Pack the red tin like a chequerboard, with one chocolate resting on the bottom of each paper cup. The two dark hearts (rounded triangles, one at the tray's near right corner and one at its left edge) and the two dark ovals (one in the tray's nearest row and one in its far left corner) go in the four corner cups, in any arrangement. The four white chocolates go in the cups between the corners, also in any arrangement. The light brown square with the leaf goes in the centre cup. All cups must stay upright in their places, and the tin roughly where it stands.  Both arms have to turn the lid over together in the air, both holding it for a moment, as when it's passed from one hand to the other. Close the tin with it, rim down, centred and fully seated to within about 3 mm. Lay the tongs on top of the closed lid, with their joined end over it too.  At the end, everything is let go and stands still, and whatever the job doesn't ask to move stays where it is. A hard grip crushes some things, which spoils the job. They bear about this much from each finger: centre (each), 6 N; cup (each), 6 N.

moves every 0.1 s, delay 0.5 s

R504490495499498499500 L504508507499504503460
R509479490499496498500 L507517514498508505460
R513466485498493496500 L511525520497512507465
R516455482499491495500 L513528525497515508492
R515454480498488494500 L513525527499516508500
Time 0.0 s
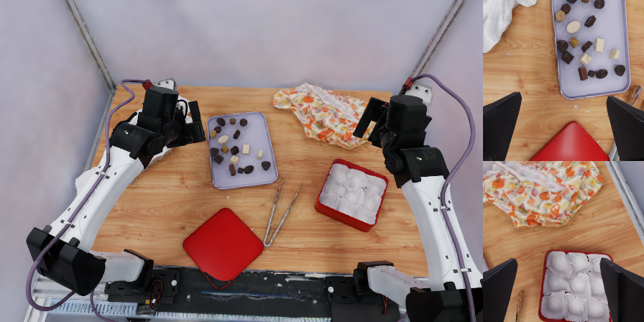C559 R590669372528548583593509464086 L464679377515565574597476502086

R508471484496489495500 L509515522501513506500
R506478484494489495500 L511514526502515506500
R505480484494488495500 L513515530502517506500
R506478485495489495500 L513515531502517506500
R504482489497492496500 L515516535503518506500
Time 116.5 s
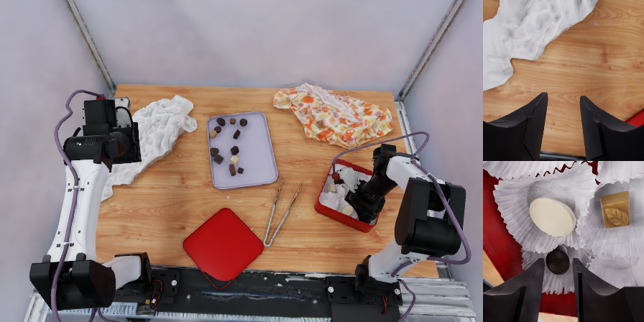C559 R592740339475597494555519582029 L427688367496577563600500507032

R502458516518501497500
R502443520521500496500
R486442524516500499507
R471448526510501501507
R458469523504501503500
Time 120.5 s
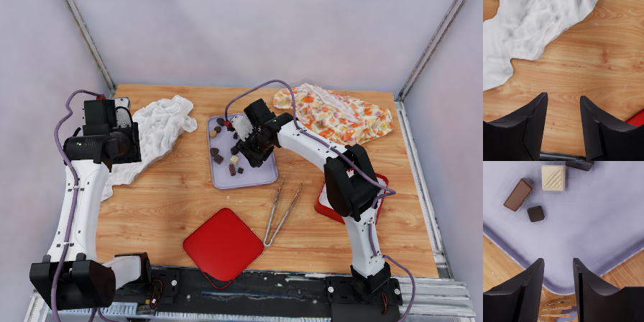C559 R507730388461588526555501583030 L427688367496577563600500507032

R478494515506502504500
R481496511505502503500
R481495512505502503500
R481495511505502503500
R482495511505502503500
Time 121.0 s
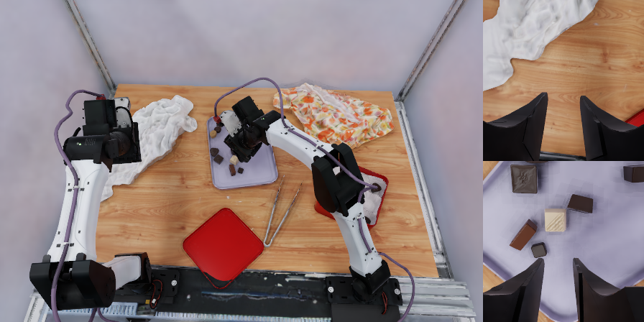C559 R499731393458586529556500583030 L427688367496577563600500507032

R484495510505502503500
R487494508505502503500
R489494507505502502500
R490493507505502502500
R489493507505501503500
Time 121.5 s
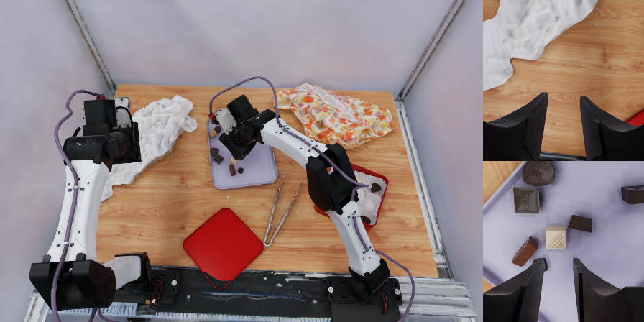C559 R495732395457585530556500583030 L427688367496577563600500507032

R490493507505501503500
R490493508504501503500
R492493508504501503500
R494494507503501502500
R497498504
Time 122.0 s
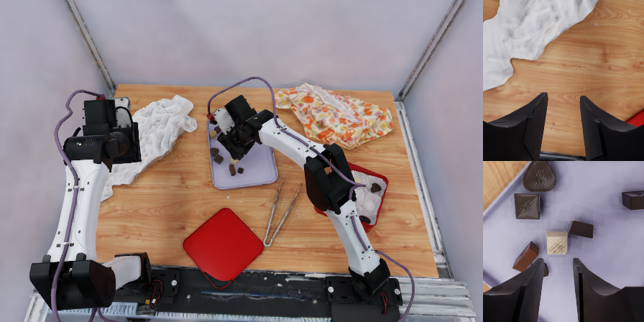C559 R495732395458585530557499582030 L427688367496577563600500507032

hold
hold
hold
hold
hold
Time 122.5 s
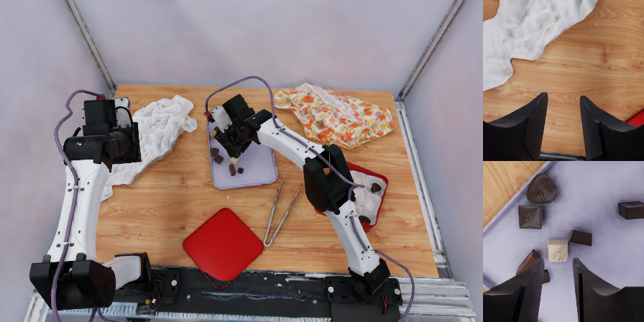C559 R492730396456583533557498582030 L427688367496577563600500507032

hold
hold
hold
hold
R502508499499500499500
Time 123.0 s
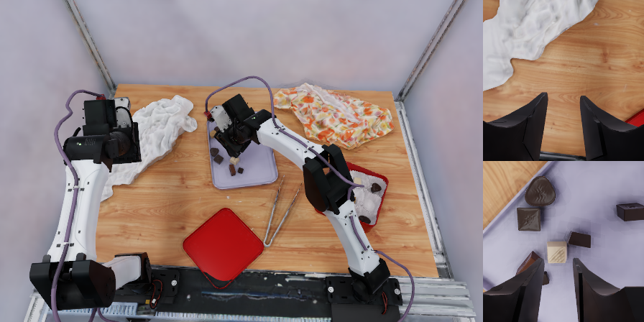C559 R492730397456583534557498582030 L427688367496577563600500507032

R502515498498500498500
R502517498498500498500
R503519497497500497500
R503517497497500498500
R503515497498500498500
R502512498
R503512498498500498500
R503514497
R503514497498500498500
R503511497
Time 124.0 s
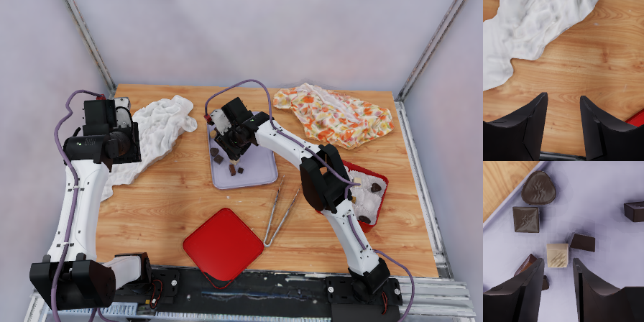C559 R492736396458585531557499582030 L427688367496577563600500507032

R503509497498500499500
R503508498
R503508497
R503507498
R503506498
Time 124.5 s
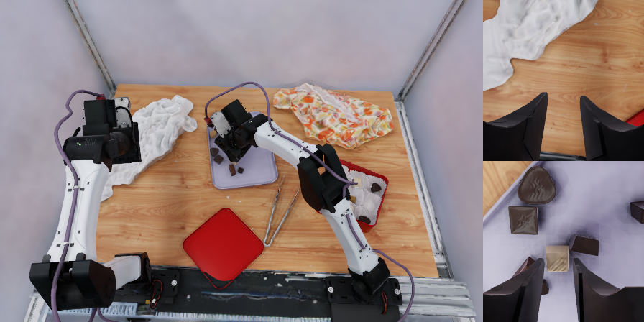C559 R492738396459586530557499582030 L427688367496577563600500507032

R503505498
R503505498
R503505498
R503504498
R503505498
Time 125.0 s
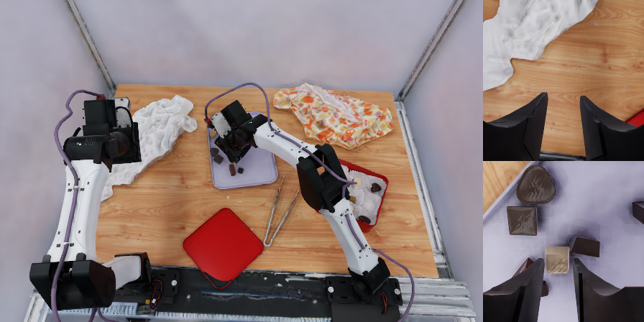C559 R492739396459586530557499582030 L427688367496577563600500507032

R502504498
R502502499
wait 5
R500499501500500500483
R500499501500500500483
R500499501500500500488
R500499501500500500490
R500499501500500500490
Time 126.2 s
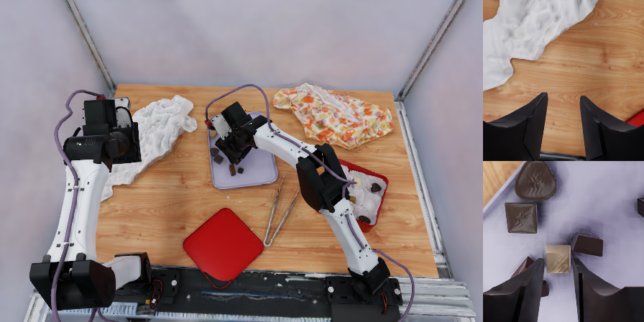C559 R493740395459587529557500582030 L427688367496577563600500507032

R500499501500500500490
R499486502502500501490
R498473502504500503490
R497456504507500506490
R496439506510500508490
R508428502511499508490
R520422498511499507490
R533435492508498504490
R540452490506497502490
R546470488503497499490
